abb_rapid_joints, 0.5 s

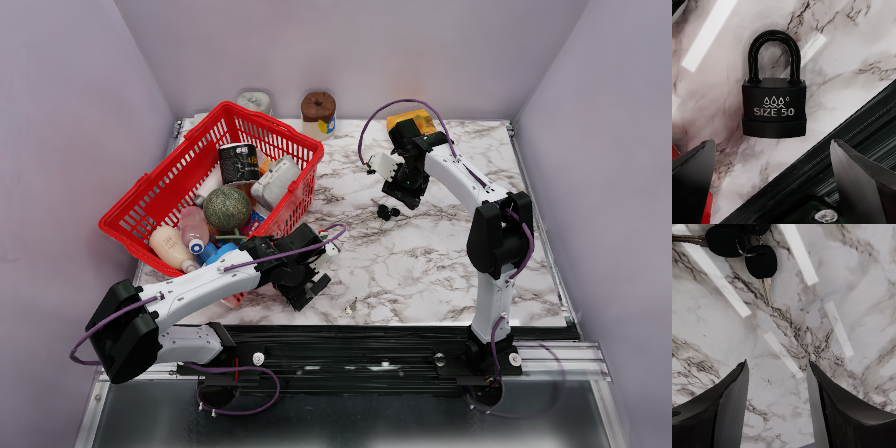R joints 22 117 102 -62 1 -45, 401 -172 100, 20 7 -98, 91 -39 16, 41. L joints -50 72 47 -46 -1 -1, 152 130 76, 21 -24 -95, -75 -66 -1, 81. Camera -147 38 932, 49 -1 -87, 0 -100 1
T_ROB_R: MoveAbsJ [21.8,117.0,101.6,-61.8,1.3,-45.5], vmax, fine, tool0;
T_ROB_R: g_MoveTo 41.1;
T_ROB_L: MoveAbsJ [-50.1,71.9,46.6,-45.7,-0.7,-1.1], vmax, fine, tool0;
T_ROB_L: g_MoveTo 80.7;

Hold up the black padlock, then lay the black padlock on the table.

T_ROB_R: g_MoveTo 40.0;
T_ROB_L: MoveAbsJ [-49.9,77.4,43.2,-36.9,-0.4,0.5], vmax, fine, tool0;
T_ROB_L: g_MoveTo 80.3;
